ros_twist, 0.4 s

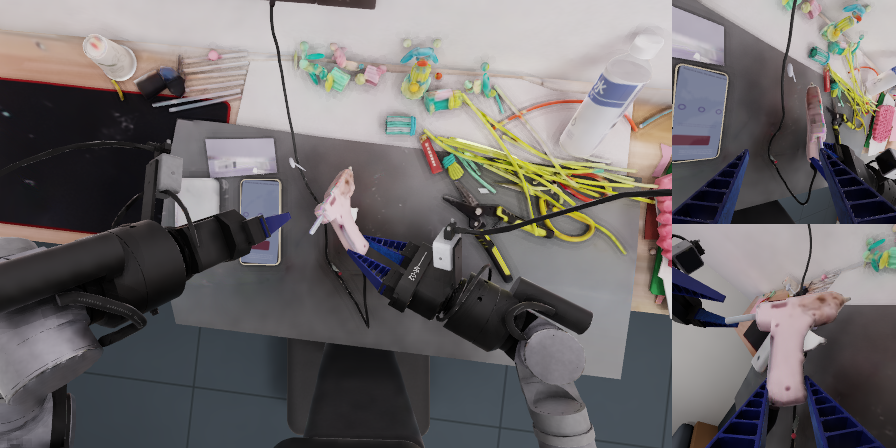R 276 -14 116, 49 85 -19, 56 -48 -68, 35. L 313 115 185, 32 -51 -80, 17 -80 58, 72. Camera 307 -6 699, 0 5 -100, 0 -100 -5

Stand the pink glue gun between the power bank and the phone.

right_twist: {linear: {x: 0.001, y: 0.034, z: 0.000}, angular: {x: 0.03, y: 0.01, z: -0.04}}
right_gripper: {position: 0.000}
left_twist: {linear: {x: 0.001, y: -0.029, z: 0.019}, angular: {x: -0.11, y: 0.03, z: 0.01}}
left_gripper: {position: 0.070}
